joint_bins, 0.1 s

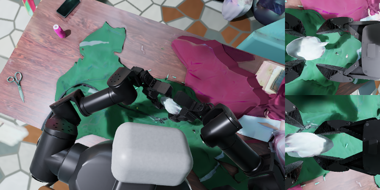R joints -33 -49 53 -137 -23 74 35, 314 -68 173, 8 46 -89, 98 -18 0, 77. L joints -17 26 -41 -117 -25 42 -79, 322 -34 171, -12 -63 -77, -98 19 0, 49. Camera 137 23 1185, 17 7 -98, 37 -93 0

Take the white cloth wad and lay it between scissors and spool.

128 124 119 121 122 134 130 234 128 128 128 128 128 128 128 18
